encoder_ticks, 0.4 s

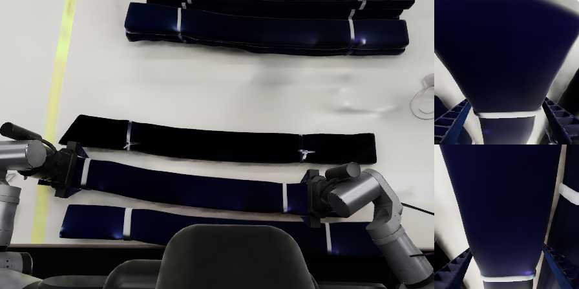R joints 2 -54 12 -123 -55 85 34, 215 -279 34, 0 10 -99, -100 5 0, 103. L joints -10 58 -2 -85 67 86 6, 293 432 36, -1 -10 -99, 99 -11 0, 103. Camera 159 -9 1003, 24 0 -97, 1 -100 0
2072,1433,2179,647,1420,3016,2433,103,1938,2713,2022,1081,2808,3026,2120,103

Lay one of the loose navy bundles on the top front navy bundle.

2067,1445,2199,658,1447,3007,2434,99,1936,2702,2008,1088,2789,3011,2120,100
